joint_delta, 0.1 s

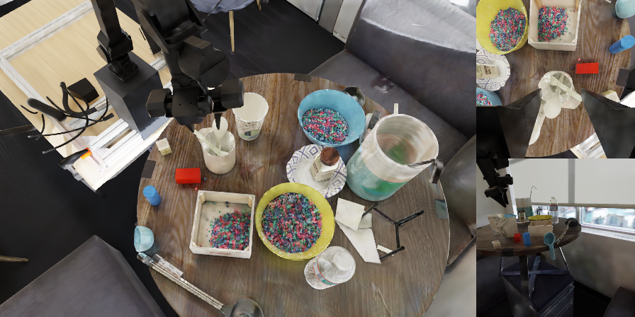R joints -6 106 101 -67 3 43, 413 -53 185, 30 -8 -95, -73 -66 -18, 51. Camera 703 -281 744, -30 34 -89, 75 66 1

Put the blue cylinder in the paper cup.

R378613570453495503502
